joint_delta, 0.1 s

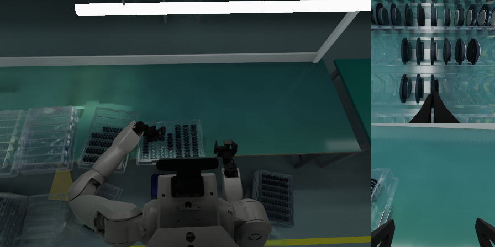R joints 30 -4 -3 125 -3 -27 1, 455 -247 129, 93 1 -37, 2 -100 3, 89. L joints 23 46 -42 -97 -3 27 66, 513 153 66, 2 -53 -85, -100 -4 0, 3. Camera -17 19 1361, 44 -2 -90, -2 -100 2

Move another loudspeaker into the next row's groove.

R502500500499500502500500 L497497500504500496497497
